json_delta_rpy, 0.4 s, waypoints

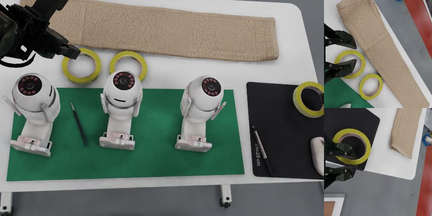R 494 -621 49, 49 12 -86, 26 -97 1, 16. L 619 109 68, 39 -33 -86, -65 -76 0, 33. Camera 152 -3 851, 35 -15 -93, -5 -99 14

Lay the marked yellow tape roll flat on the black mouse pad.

{"right": {"position": {"x": 0.0, "y": 0.0, "z": -18.0}, "rotation": {"roll": 0.1, "pitch": 0.2, "yaw": 0.1}, "grip": 0.00}, "left": {"position": {"x": 0.2, "y": 4.0, "z": -4.0}, "rotation": {"roll": 0.1, "pitch": 0.1, "yaw": 0.2}, "grip": 0.35}}
